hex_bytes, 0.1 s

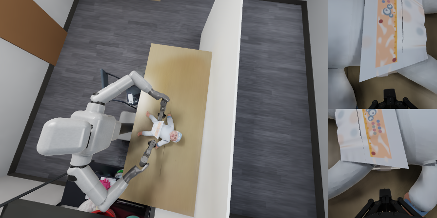R -111 1071 -176, 27 79 55, 90 0 -43, 0. L -35 1076 58, -13 79 -60, -97 0 22, 0. Camera 1166, 0 99 16, 100 0 0

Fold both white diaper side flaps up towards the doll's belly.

7FC80F7AD8007C97F9FFF7EE7FC7B2800800800FFF
